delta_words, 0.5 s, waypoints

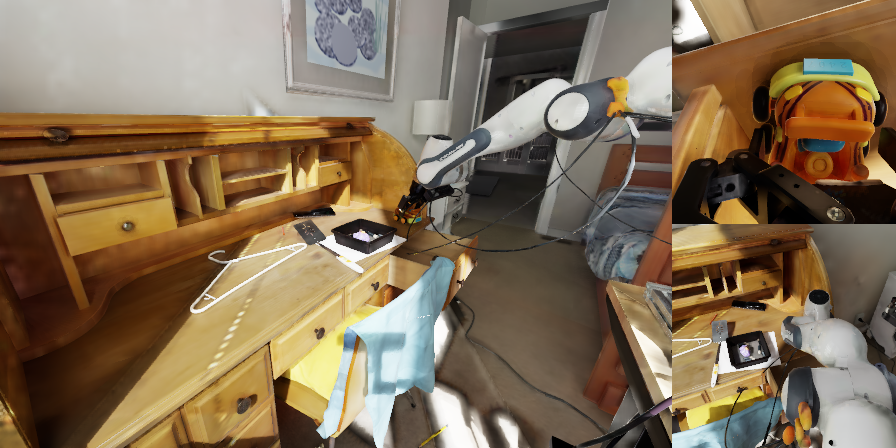R 303 367 1110, -17 91 38, -83 7 -55, 84. Camera 404, -1 35 94, 100 2 0

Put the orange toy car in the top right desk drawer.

R left 1 down 2 away 6 tipaway 1 cw 1 close 52
